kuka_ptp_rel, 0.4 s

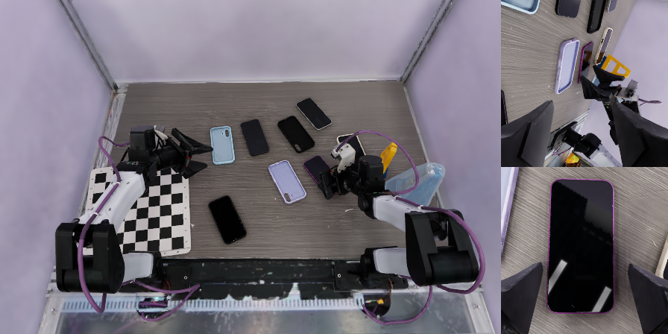R joints 4 75 19 18 -21 -17, 301 -233 34, 71 41 -57, 51 -86 1, 88. L joints -2 74 43 -10 38 -65, 315 160 164, 56 -64 -52, 39 -35 85, 60. Camera -162 16 953, 48 1 -87, -1 -100 -2

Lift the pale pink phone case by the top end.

R: PTP_REL {A1 -2.20, A2 5.13, A3 17.33, A4 -18.87, A5 3.55, A6 0.38}
R: GRIP(89.3)
L: GRIP(59.6)
